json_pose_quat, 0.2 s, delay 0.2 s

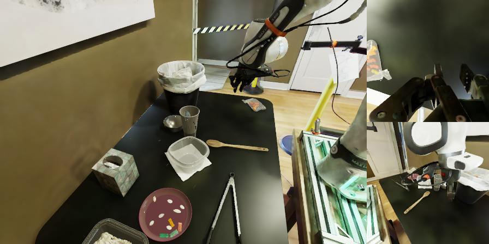R 420 -338 206, 14 -18 -97, 83 56 2, 31. Camera 344 561 650, 33 -73 -60, -92 -39 -4
{"arm": {"position": [0.420, -0.338, 0.206], "rotation": [0.106, 0.466, 0.877, -0.046], "gripper": 0.031}}

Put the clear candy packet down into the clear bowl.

{"arm": {"position": [0.365, -0.463, 0.159], "rotation": [0.044, 0.477, 0.877, -0.020], "gripper": 0.066}}
